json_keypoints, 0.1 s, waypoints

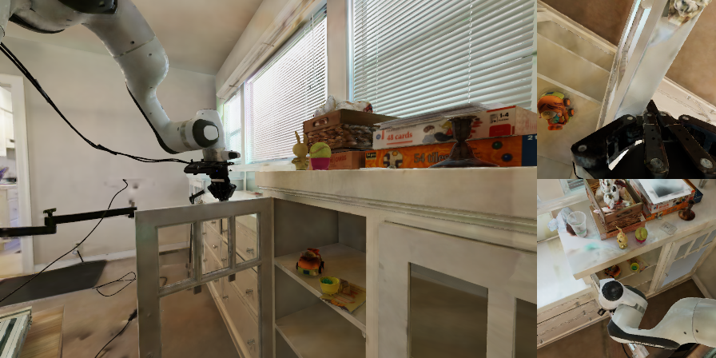R 578 250 260, 20 6 -98, -30 96 -1, 0. Camera 176 -477 388, 65 76 -4, 76 -65 -2
{"arm": {"points": [554.1, 243.3, 377.1, 580.7, 240.3, 259.7, 574.8, 259.6, 259.6]}}

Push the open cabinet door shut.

{"arm": {"points": [539.6, 163.1, 377.9, 574.8, 158.8, 262.8, 571.2, 178.7, 262.7]}}
